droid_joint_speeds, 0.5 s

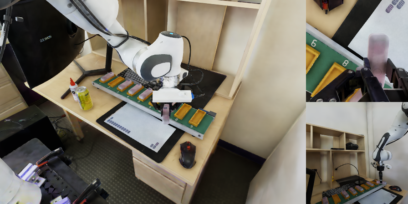R joints -20 24 1 -118 1 142 -56, 562 -191 109, 1 1 -100, -58 82 1, 30. Camera 86 -468 632, 62 45 -64, 58 -81 -1

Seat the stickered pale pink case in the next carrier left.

[0.11, 0.27, -0.12, 0.51, 0.10, -0.24, 0.63, 1.00]
